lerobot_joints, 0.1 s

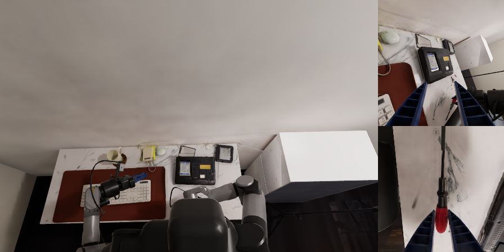R joints -57 -26 87 -112 -42 85 -83, 194 -22 55, 7 2 -100, 99 10 7, 21. L joints 7 41 15 -94 -71 -73 -63, 342 245 214, 44 -81 -38, -31 -53 79, 46. Camera 53 -17 1366, 46 0 -89, -3 -100 -2
{"right_j1.pos": -56.9, "right_j2.pos": -25.8, "right_j3.pos": 86.8, "right_j4.pos": -111.9, "right_j5.pos": -41.7, "right_j6.pos": 84.9, "right_j7.pos": -83.5, "right_grip.pos": 21, "left_j1.pos": 6.6, "left_j2.pos": 41.4, "left_j3.pos": 14.5, "left_j4.pos": -94.2, "left_j5.pos": -71.4, "left_j6.pos": -72.5, "left_j7.pos": -62.5, "left_grip.pos": 45}

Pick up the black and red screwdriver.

{"right_j1.pos": -45.1, "right_j2.pos": -31.4, "right_j3.pos": 74.7, "right_j4.pos": -116.2, "right_j5.pos": -30.9, "right_j6.pos": 71.6, "right_j7.pos": -74.0, "right_grip.pos": 0, "left_j1.pos": 6.6, "left_j2.pos": 41.4, "left_j3.pos": 14.5, "left_j4.pos": -94.2, "left_j5.pos": -71.4, "left_j6.pos": -72.5, "left_j7.pos": -62.5, "left_grip.pos": 44}
